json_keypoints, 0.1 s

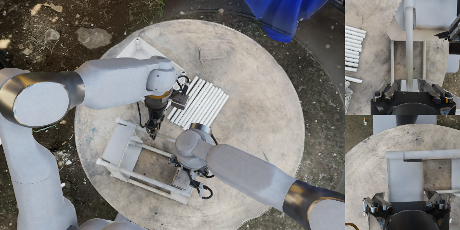R 325 -17 238, 0 0 -100, -7 100 0, 88. L 388 134 258, -27 -5 -96, -96 -7 27, 33. Camera 133 -47 1275, 32 14 -94, 42 -91 0
{"right": {"points": [325.2, -16.3, 358.0, 329.1, -70.4, 238.1, 321.7, 37.2, 237.9]}, "left": {"points": [419.9, 140.1, 373.0, 362.5, 131.7, 264.7, 413.2, 135.5, 250.4]}}

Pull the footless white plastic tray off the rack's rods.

{"right": {"points": [324.2, -17.5, 347.2, 326.8, -54.0, 227.1, 321.6, 20.0, 227.4]}, "left": {"points": [417.4, 139.4, 366.6, 365.3, 131.3, 256.8, 405.6, 134.4, 245.5]}}
